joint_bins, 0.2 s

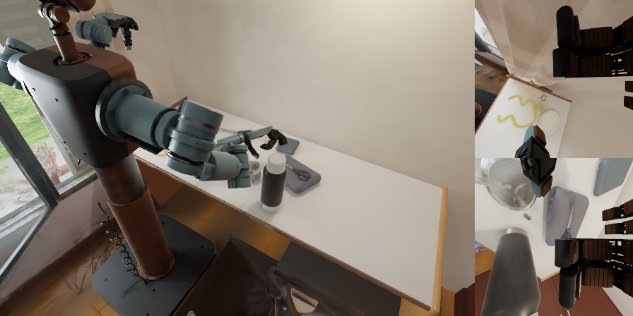R joints 140 -89 -28 49 -15 -95 -86, 504 -349 137, -19 -50 -85, -63 73 -29, 111, tips -76 -53 120, -108 -176 112, -86 -193 106, -14 -82 62, 5 -92 53. L joints -132 -97 -75 129 -139 92 -1, 461 400 499, -3 1 -100, 68 74 -1, 147, tips -81 47 121, -118 210 87, -92 222 82, -12 82 61, 8 92 53. Camera -352 -734 928, 63 40 -67, 54 -84 0

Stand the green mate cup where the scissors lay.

125 96 125 92 154 135 115 199 128 128 128 128 128 128 128 128 128 128 128 128 128 128 128 128 128 128 128 128 128 128 254 128 128 128 128 128 128 128 128 128 128 128 128 128 128 128
